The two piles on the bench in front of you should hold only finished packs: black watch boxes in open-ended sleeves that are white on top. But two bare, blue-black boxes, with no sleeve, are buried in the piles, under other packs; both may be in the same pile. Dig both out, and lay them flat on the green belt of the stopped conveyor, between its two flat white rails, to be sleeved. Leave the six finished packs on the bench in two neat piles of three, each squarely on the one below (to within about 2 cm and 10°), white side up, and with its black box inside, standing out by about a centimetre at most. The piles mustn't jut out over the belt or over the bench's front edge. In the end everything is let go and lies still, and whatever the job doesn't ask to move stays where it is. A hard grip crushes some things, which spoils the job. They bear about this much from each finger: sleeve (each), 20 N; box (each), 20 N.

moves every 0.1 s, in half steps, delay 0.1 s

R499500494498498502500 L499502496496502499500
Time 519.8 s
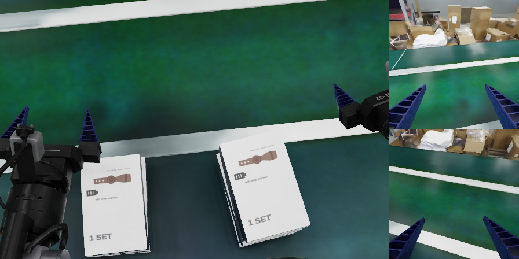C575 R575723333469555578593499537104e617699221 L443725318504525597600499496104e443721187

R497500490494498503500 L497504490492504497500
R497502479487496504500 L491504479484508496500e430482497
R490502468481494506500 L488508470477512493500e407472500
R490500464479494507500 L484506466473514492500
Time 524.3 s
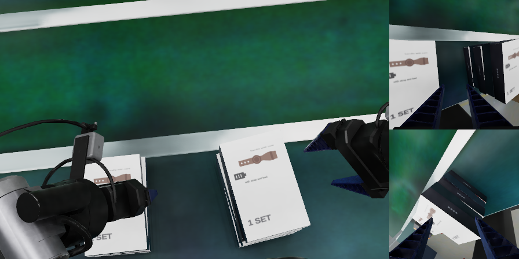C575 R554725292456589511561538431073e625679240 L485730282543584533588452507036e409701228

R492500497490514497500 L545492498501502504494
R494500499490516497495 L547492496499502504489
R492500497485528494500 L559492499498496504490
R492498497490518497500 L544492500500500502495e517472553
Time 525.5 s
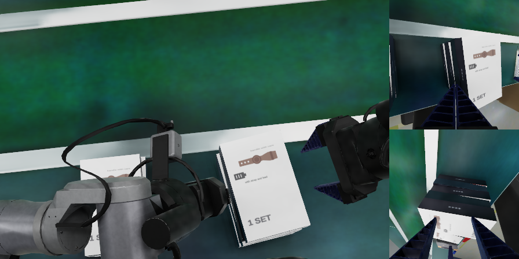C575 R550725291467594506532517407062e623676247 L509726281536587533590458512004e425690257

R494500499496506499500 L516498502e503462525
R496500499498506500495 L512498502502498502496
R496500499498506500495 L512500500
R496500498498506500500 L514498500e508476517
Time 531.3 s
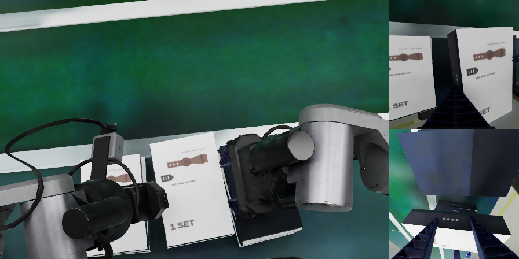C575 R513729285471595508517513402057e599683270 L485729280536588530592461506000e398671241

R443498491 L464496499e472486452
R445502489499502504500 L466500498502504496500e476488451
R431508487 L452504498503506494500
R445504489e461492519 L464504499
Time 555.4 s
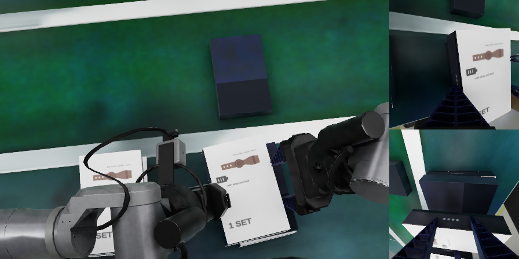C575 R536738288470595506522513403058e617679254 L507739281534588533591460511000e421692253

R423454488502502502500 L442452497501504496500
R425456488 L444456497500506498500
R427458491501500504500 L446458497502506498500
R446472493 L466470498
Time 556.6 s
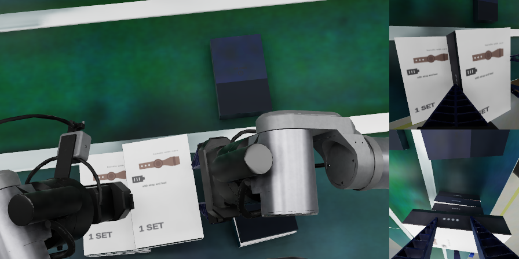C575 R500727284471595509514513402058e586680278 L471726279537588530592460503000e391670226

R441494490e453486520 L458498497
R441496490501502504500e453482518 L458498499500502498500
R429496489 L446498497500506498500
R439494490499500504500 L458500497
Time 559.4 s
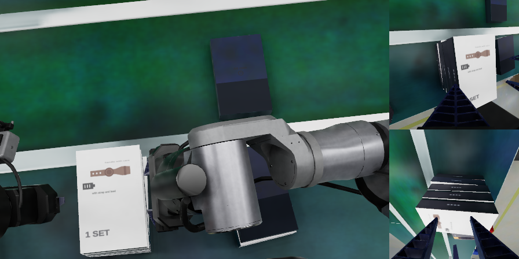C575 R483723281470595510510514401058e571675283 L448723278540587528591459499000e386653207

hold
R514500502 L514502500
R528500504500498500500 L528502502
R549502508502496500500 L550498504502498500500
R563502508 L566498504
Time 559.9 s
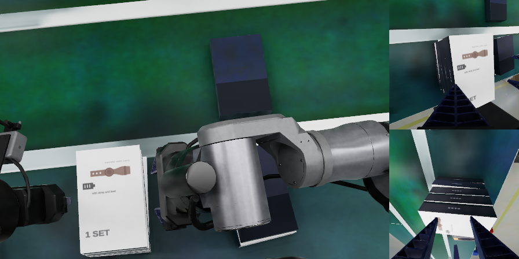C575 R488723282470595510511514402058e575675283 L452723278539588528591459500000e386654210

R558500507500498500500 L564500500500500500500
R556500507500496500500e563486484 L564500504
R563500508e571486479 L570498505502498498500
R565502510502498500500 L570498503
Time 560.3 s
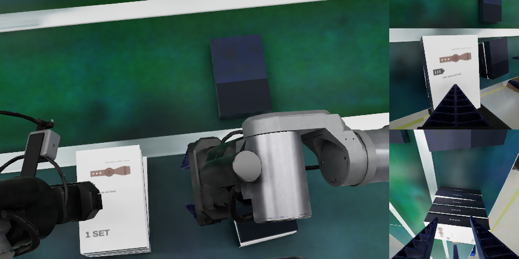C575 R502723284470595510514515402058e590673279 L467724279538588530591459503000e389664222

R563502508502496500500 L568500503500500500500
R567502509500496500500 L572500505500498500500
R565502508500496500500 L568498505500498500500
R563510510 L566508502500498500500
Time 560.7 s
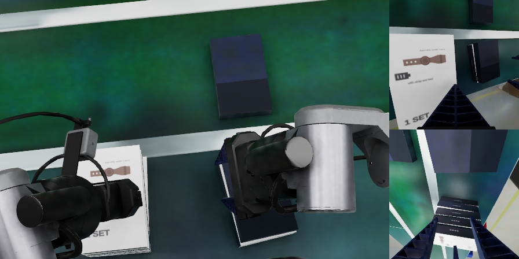C575 R516723286470595510517516403058e604671272 L480724280537588530591459506000e396674236

R565518508500498498500 L568516505
R561520508 L564518502500498498500
R558528507500498500500 L558526503
R558538507502496500500 L558536503500498500500
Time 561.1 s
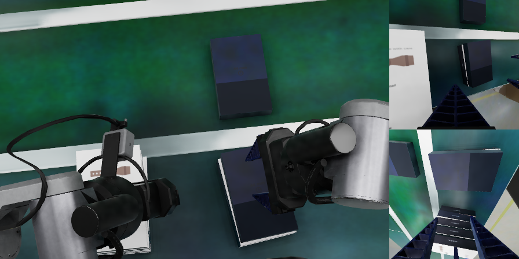C575 R529727288470595510520517403058e615668263 L493728281537587532591459507000e406682246

R556538505e536504452 L554538501e557546527
R556538507e532504456 L556540501500498500500
R557542509500500500500 L556542503498496500500
R555542509500498498500 L552542501498496500500
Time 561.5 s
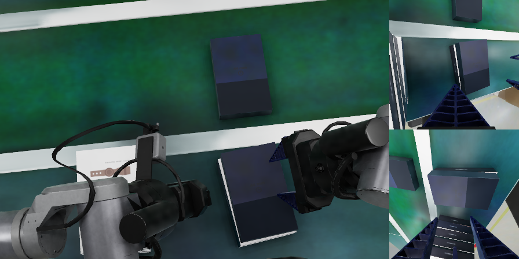C575 R538734289470595510522517404058e621668254 L504735282537587533591459508000e416689251

R540542505 L538540503
R526540503 L524540499
R520538501 L518536500
R518530502 L516530498
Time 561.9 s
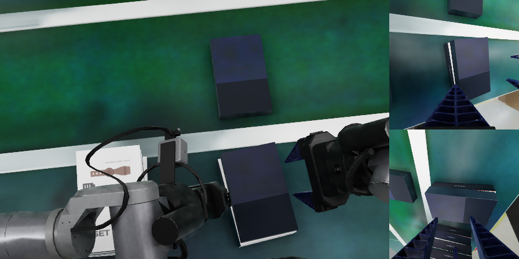C575 R546743291471595511523518404058e625668249 L511743283536587533591459510000e423695252

R514524500 L512524498
R512520500 L510518499498498500500
R508518499 L508516501
R506516501 L506514501
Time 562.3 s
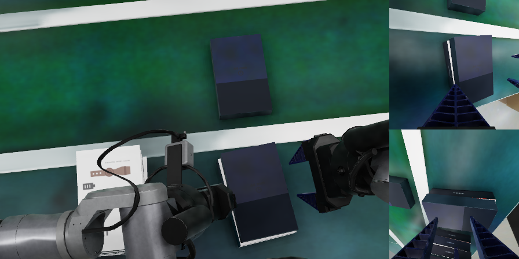C575 R548746291471595510523517404058e625669247 L513747283536587533591459511000e424697251

R502516498 L504514499
R502516498500498500500 L504514499
R502516498 L504514499
R502512500 L504510501
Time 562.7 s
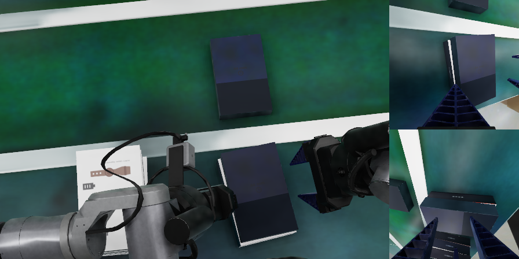C575 R549749291471595510523518404058e625670247 L513750283536588533591459511000e425698251

R502506498 L504504501
hold
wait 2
R502512498 L504510499
R504522497500502500500 L504522501500502500500
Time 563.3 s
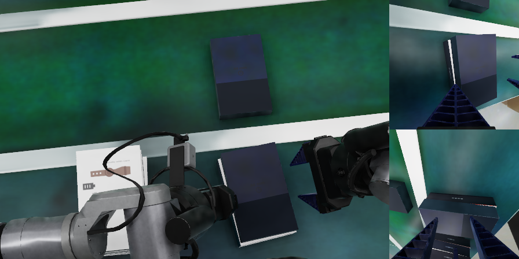C575 R549751291471595511523518404058e625672247 L514751283536587533590459511000e425699250

R499540494 L508540499
R493550493498504500500 L512550502500502500500
R487540492 L514540500
R483526494 L514526504
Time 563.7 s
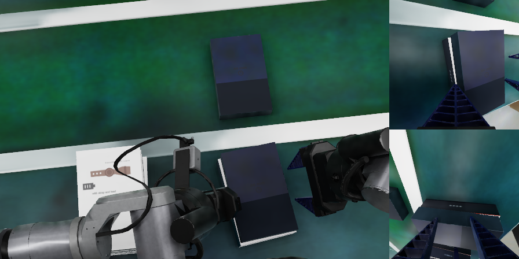C575 R549758290471595511522517404058e624675246 L516758283536587532591459509000e427701249

R480510495 L520510505
R478502495 L522500503
R480496495 L518494504
R481496493 L514494504
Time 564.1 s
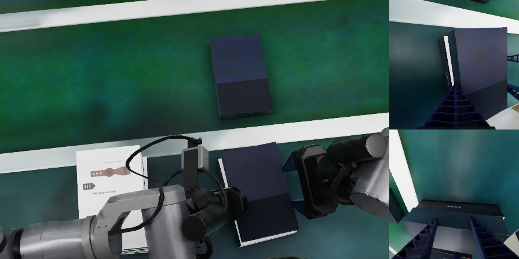C575 R546760290473596511521517404058e622679247 L519760284536588532591460510000e430703249

R481494493 L514492504
R479494493499498506500 L512492502
R479494493499498506500 L512492502
R479494491499498506500 L512490502
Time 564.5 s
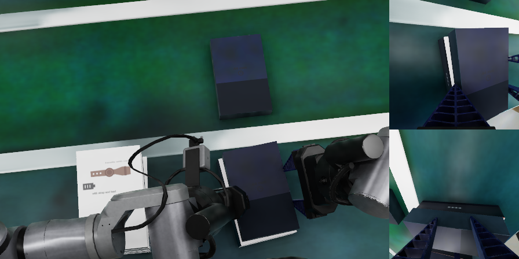C575 R546760290474596511521517404058e622679248 L519760284535588532591461510000e431702250

R479490491499498506500 L512488502
R479488493499498506500 L512486502
R481482493499498506500 L514478502
R481476493499498506500 L514472502
R480468495 L514464504
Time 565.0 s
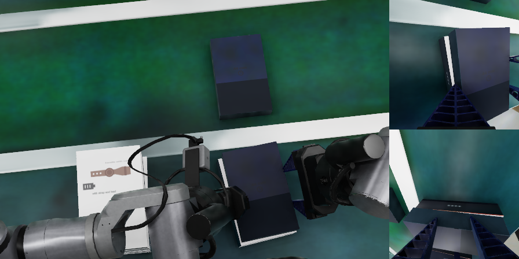C575 R546759290474596511521517404058e622678248 L518759284534589532592461510000e431702250

R481464493 L514460504
R480474495 L513470506e506502501
R480486495 L512484504e506506497
R481492493 L514490502
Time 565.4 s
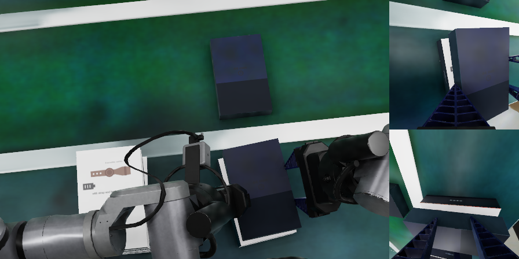C575 R546755290473596511521517404058e623676248 L519755284534589532592461510000e431701251

R481492493 L514488502
R481492493 L514488502
R481494493 L514488502
R481494493 L514488502
R481492493 L514488502
R481492493 L514488504
R481494493 L514488504
R481494493 L514490502
R481492493 L514490502
R481492493 L514488504
R478486497 L511482505
R476480499 L509476509
R466464512 L499460522
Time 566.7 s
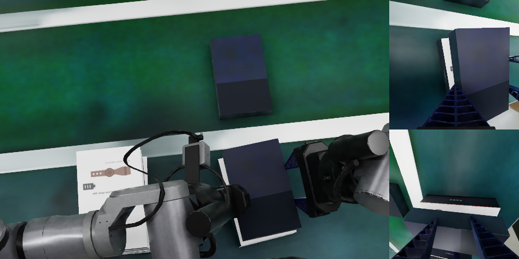C575 R546754290474596511521517404058e622676249 L518755284534589531592461510000e431701252

R459454521 L492450531504502497500
R449448536503500506500 L482444546506504497500
R445448539503502506500 L477442552504504497500
R442450545503502506500 L475446557505502495500
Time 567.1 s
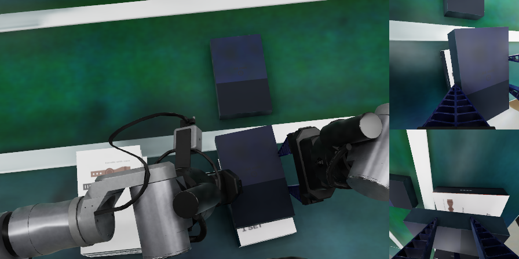C575 R540746297474596512520518404058e618675255 L513746291534589531592462508000e427696254

R442454547501500506500 L475452557505502495500
R454468526501498506500 L487468537
R454476530501500506500 L487474541504502497500
R445480539501500506500 L479476550504504497500e490490501
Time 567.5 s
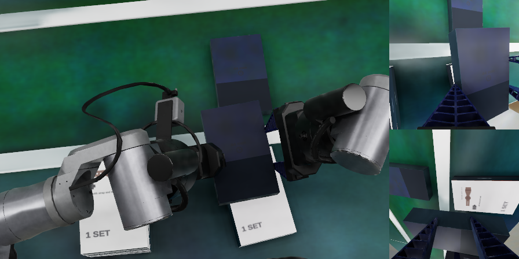C575 R535740304474596514518519403058e613676262 L507740299535588532592461506000e424691256

R452480532503500506500 L486478543505502495500e494496499
R452486528 L487484539503502494500
R443486539501500506500 L478484550502504496500
R450484532501500506500 L484484542
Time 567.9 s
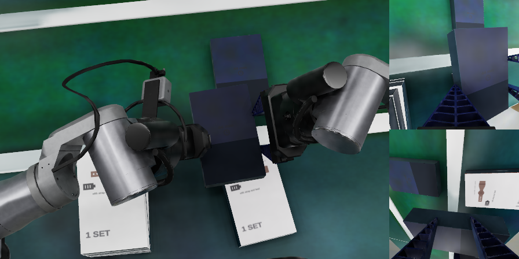C575 R527738314473595516516520403058e605678269 L499738309535588533592462503000e421689255

R452490532501500504500e457514523 L487488541503502494500
R442494541e446516527 L479490550503504494500
R450488530503498506500 L483490540
R452500530503500506500 L487498539505502495500
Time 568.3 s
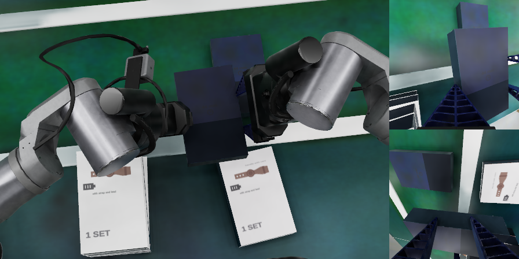C575 R521738322474595517515522403058e596680274 L493738318535587533592462503000e419687256

R445514539501500506500 L480510548504504497500
R450506526501498506500 L485508536
R454512526501500506500 L489512535
R449524536 L486520545503504494500
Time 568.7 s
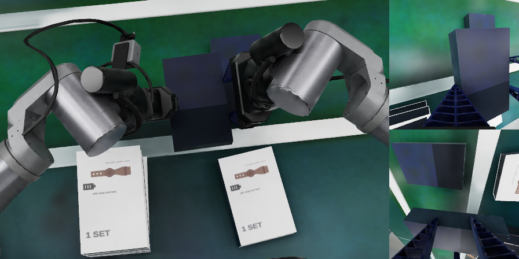C575 R516742329474595519513523403058e589681277 L488742325536587534593462500000e419686256

R455516524 L492516533503502494500
R457516525501500504500 L492516533
R451526534 L486524543502504496500
R455516522501500504500 L492516531
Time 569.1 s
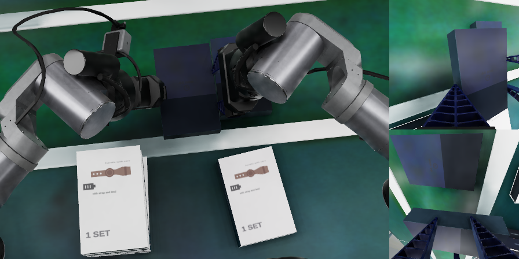C575 R510748337473594520512523404058e580682279 L481748333536587534593462498000e421687257

R458518525 L496516534503502494500e521512507
R451530534503500504500 L491528541505504495500e529514510
R457520521 L492522529
R464528516 L499528524
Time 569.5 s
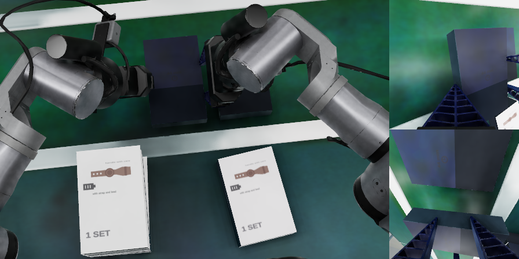C575 R505754342474594521510525404058e571683280 L477754339537586535592462497000e425689258

R461542523 L500540530
R464530512 L501530520
R471526504 L508524513501502496500
R473534505501500504500 L512532514
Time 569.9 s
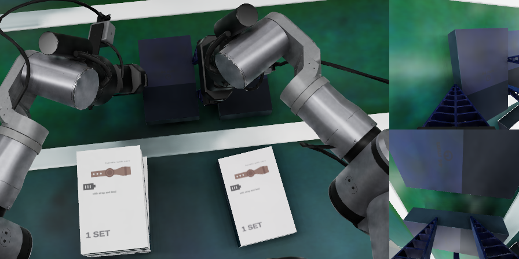C575 R502763346474594522511526404058e563685280 L474762343537586535592462495000e429690259

R476534499 L513534508
R478524497 L516522504
R480512495 L518510502
R478506495 L518504502
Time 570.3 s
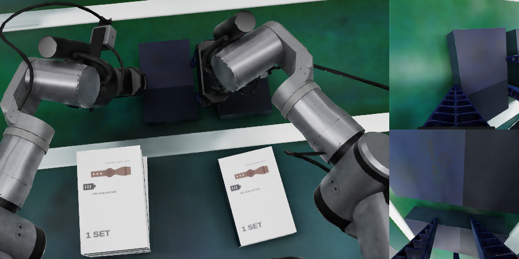C575 R502769347474594522510526404058e559686279 L473768344537586535592462496000e433691260

R480500495 L518498502
R480496495 L518494500
R490496497 L510498499
R500498498 L500502498
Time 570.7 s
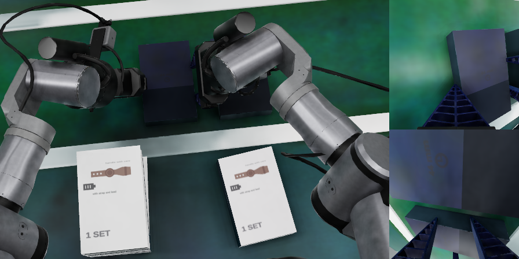C575 R502770347474594522510526404057e558686279 L473769344537586535592462495000e433691260

R508498499 L488500498
R518498502 L478498499
R516492502 L480490499
R506484499 L492482499
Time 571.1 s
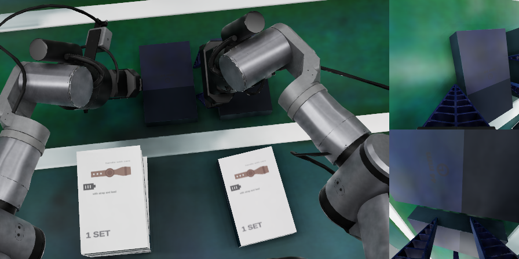C575 R505769347472593522510526404057e562686279 L471769343539585535592460495000e431691260

R498464498 L500462502
R502452500 L498450502
R502458502 L498456504
R498470502 L500468502
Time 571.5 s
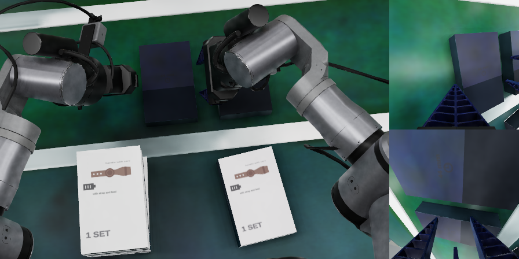C575 R505762347472593522510526404057e566685280 L470762343539585535592460495000e428690259

R498486500 L498484502
R498492502 L498492504
R498496502
hold
